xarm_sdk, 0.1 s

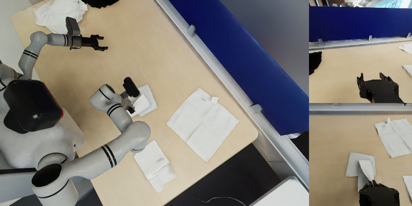R 322 -58 106, 25 -3 -97, -10 -99 0, 9. L 420 333 141, 78 -20 -59, -26 -96 -2, 64. Camera 235 -344 1069, 19 23 -96, 77 -63 0
right.set_servo_cartesian([322.3, -58.0, 105.6, 180.0, -14.7, -6.0])
right.set_gripper_position(118)
left.set_servo_cartesian([419.6, 333.4, 140.8, -178.5, -53.9, -16.5])
left.set_gripper_position(850)

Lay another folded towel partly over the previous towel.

right.set_servo_cartesian([320.8, -83.1, 109.9, 179.9, -14.8, -6.3])
right.set_gripper_position(0)
